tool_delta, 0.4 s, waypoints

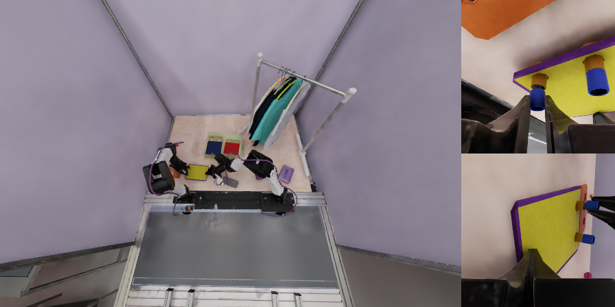R -202 943 337, -81 43 -40, -52 -85 12, 0. L -353 911 334, 4 99 -12, 61 7 79, 15. Camera 962, -3 88 47, 100 3 0

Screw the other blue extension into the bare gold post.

R500492502502499503500 L501511502516505615485
